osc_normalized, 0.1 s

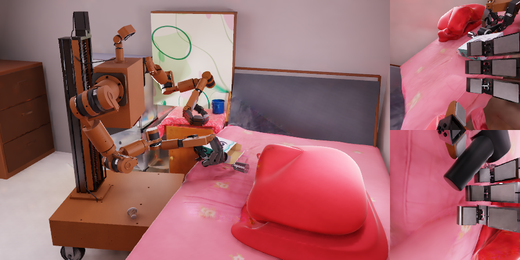R 459 -22 40, 11 -7 -99, -57 81 -12, 16, tips -136 -53 130, -146 -102 120, -102 -111 110, -64 -122 100. L 403 441 124, 93 1 -36, 1 -100 -1, 35, tips -134 63 126, -131 103 125, -107 130 125, -82 153 114. Camera 570 -1773 860, -10 93 -34, 99 11 0

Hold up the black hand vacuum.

[-0.002, -0.011, 0.039, 0.000, 0.000, 0.000, 0.76, 0.000, 0.000, 0.000, 0.000, 0.000, 0.000, 0.000, 0.000, 0.000, 0.000, 0.000, 0.000, 0.000, 0.000, 0.000, 0.000, 0.000, 0.000, 0.43, 0.000, 0.000, 0.000, 0.000, 0.000, 0.000, 0.000, 0.000, 0.000, 0.000, 0.000, 0.000]
